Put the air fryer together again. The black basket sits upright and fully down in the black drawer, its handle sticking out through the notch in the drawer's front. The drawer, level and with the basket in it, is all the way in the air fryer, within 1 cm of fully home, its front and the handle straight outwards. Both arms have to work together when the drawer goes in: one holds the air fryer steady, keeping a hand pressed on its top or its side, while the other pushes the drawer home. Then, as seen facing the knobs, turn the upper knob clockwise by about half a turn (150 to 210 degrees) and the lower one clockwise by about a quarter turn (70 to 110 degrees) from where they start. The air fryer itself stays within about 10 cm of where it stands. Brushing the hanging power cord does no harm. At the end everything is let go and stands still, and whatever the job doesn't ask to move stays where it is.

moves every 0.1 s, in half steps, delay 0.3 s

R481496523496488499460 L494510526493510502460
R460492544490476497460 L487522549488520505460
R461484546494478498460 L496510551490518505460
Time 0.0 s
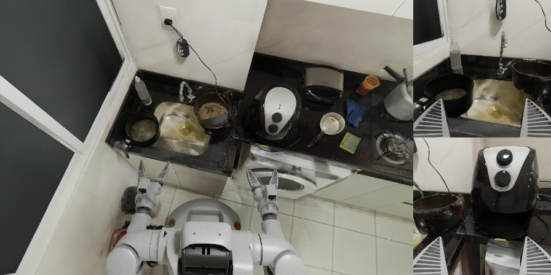C567 R566778331502536593600501498119e542731171 L441774337506532594600497495119e430729174

R459478549495478496466 L496506554490520505465
R453482555493474496474 L492514562488524505474
R461480549494476498495 L493510554492518504495
R462476551495476496500 L492510556492518506500
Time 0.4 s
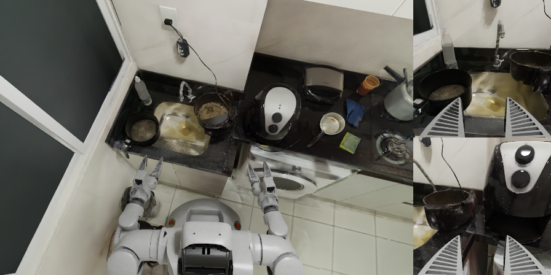C567 R560778337490542590599499511056e549743178 L438779344514541590599500484056e423741183

R455478556493474496500 L489518559486522507500
R463478550495478496500 L489512553489520507500
R466478552497478495500e574548644 L486510556490520505500e417492598
R458482556493474496500e599526655 L486518559488522505500e409474607
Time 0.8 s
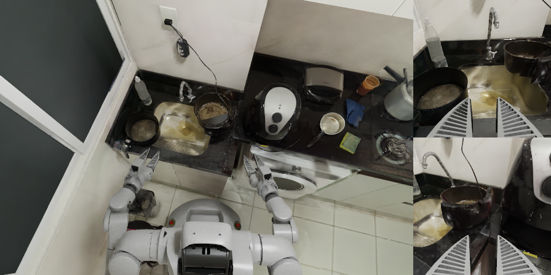C567 R552777345476549584596499528039e562762198 L437783354525549583596501471039e409753201

R476482550495480493500 L481514550491518508500
R483484554495480490500 L486514551488520508500
R468488557491474492500 L488520558485524508500
R483488554494480492500e596450613 L480510554491518508500
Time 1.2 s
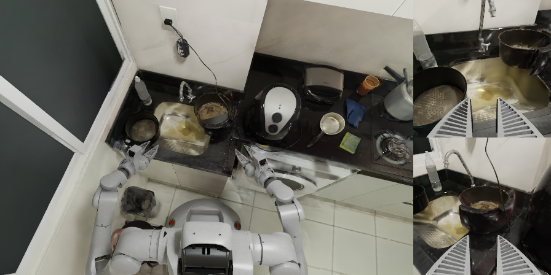C567 R542774354462553576590500544039e578771226 L434787364535557575590501457039e393752222

R483488557495480490500 L479508556492518506500
R462496554492474494500 L484516560486522507500
R474488549495480496500e558438580 L479504556491516508500
R479488553500492497500e531456566 L480486536499506504500
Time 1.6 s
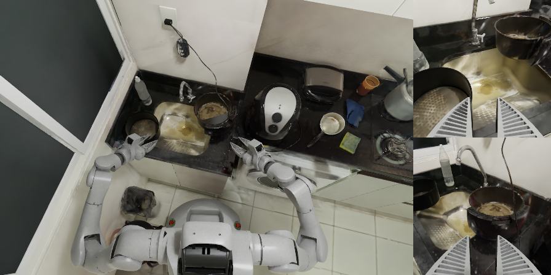C567 R535773363453559566581501558039e597764248 L432792373542565563583500445039e382744240

R466504555500500494500 L494488513
R455500559 L503496503
R451502555498500499500e483486570 L504498501
R452510556e489478562 L503498500
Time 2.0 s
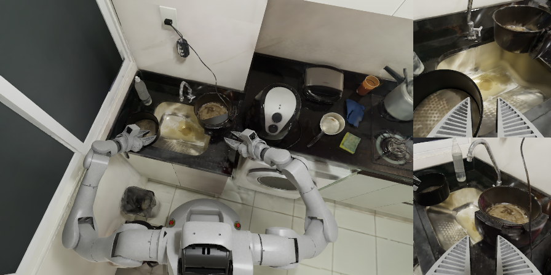C567 R528775371448563557574502567039e604756263 L429794381545570556578499438039e377735253

R461506561503500497500 L503498500
R456510557501500498500
R452512556500500497500 Le494490498
R451512555e473482556 Le494490498
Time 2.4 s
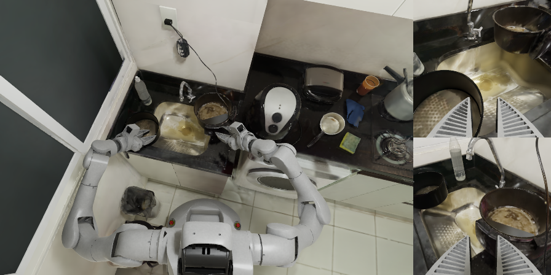C567 R517780380448566555574502567039e599755276 L430794381545570555578499438039e377735253

R449514554500500497500e479476553 L496504499
R456510557
R456506552500500500500
R467504535
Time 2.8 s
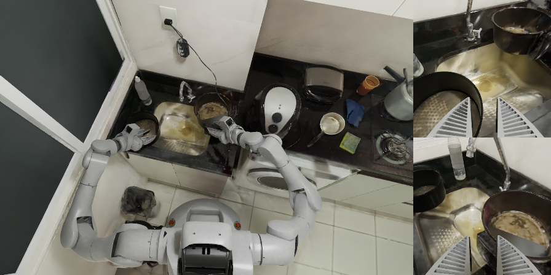C567 R507785389450568553573501568039e592754286 L430793381546570555578499437039e377734253

R473502529e490480531
R474506528498500499500e494478529
R483502530
R481496526
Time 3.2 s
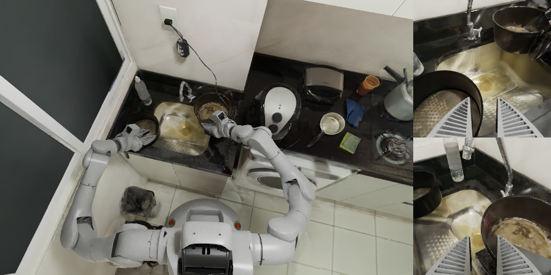C567 R499789397450569553573501568039e587752293 L430794381545570555578499438039e377734253

R483502517
R487502515e498486514
R490502512e503482515
R496496515
